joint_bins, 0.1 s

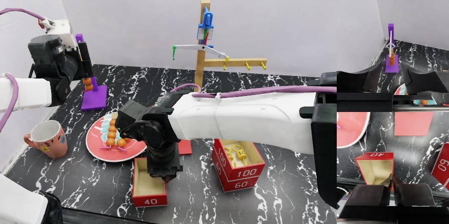R joints 68 118 94 -55 16 53, 182 79 54, 32 6 -95, 22 -98 2, 4. L joints 8 80 45 27 -10 -1, 433 396 207, 94 31 -15, 31 -95 0, 61. Camera -106 12 552, 72 13 -68, 16 -99 -2

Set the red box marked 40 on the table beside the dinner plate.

128 128 128 128 128 128 0 128 128 128 128 128 128 176
